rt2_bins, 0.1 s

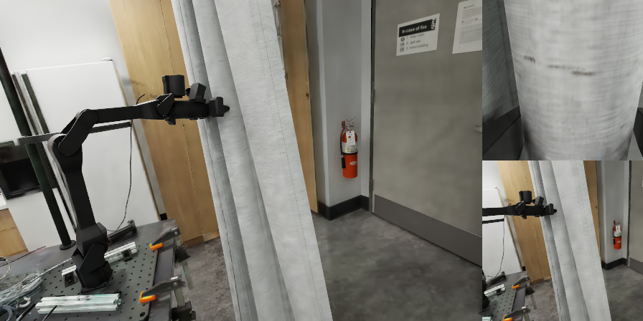R 447 282 378, 85 49 -18, 51 -86 7, 57. Camera 337 -619 470, 16 94 -31, 96 -21 -16

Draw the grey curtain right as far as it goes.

0 128 127 128 127 128 126 108
